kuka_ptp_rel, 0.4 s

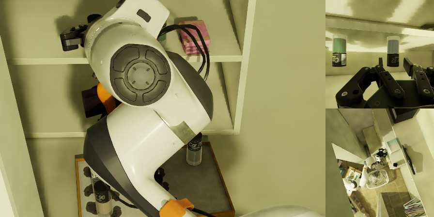R joints 28 64 102 -56 -108 130 32, 815 -373 1059, 84 -42 -33, 44 90 -1, 47. Camera 169 65 1504, 57 -52 -63, -68 -74 -1

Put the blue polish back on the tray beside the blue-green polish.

PTP_REL {A1 2.04, A2 0.37, A3 -0.07, A4 2.80, A5 -0.13, A6 0.24, A7 -1.36}
GRIP(46.8)
